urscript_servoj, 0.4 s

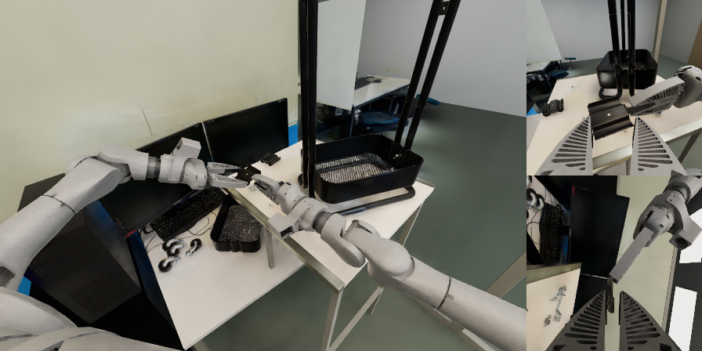R joints -26 -34 -61 -109 -64 -7 1, 565 200 145, 60 80 1, -15 10 98, 21. L joints 52 67 -8 -98 -42 20 -59, 578 264 149, 50 -74 -45, -84 -53 -7, 72. Base. Head 13 36. Camera 46 35 547, 79 22 -58, 20 -98 -9
servoj([-0.4507, -0.5947, -1.0662, -1.8955, -1.1088, -0.1228, 0.0187]) # right
rq_move(210) # right
servoj([0.9102, 1.1616, -0.1416, -1.7077, -0.7284, 0.3498, -1.0320]) # left
rq_move(102) # left
set_base([0.000, 0.000, 0.0000])
set_head([0.2236, 0.6333])

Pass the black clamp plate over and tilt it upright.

servoj([-0.4440, -0.5811, -1.0694, -1.8816, -1.1102, -0.1228, 0.0204]) # right
rq_move(211) # right
rq_move(113) # left
set_base([0.000, 0.000, 0.0002])
